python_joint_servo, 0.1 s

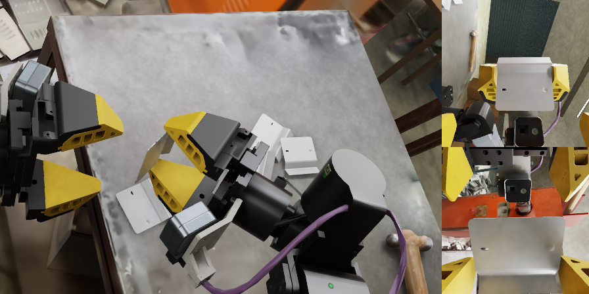R joints -15 31 14 -4 -63 -100, 217 -217 200, 65 75 -16, 22 2 98, 59. L joints -53 113 52 63 40 -103, 213 -148 193, -5 -100 2, 22 1 98, 91. Camera -5 1 714, 36 -45 -82, -18 -89 41
right.servo_j([-0.269, 0.536, 0.238, -0.062, -1.098, -1.741])
right.gripper.move(0.059)
left.servo_j([-0.925, 1.975, 0.903, 1.093, 0.694, -1.805])
left.gripper.move(0.091)

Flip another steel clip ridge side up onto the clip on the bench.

right.servo_j([-0.263, 0.518, 0.228, -0.042, -1.104, -1.737])
right.gripper.move(0.053)
left.servo_j([-0.926, 1.978, 0.906, 1.085, 0.689, -1.803])
left.gripper.move(0.092)
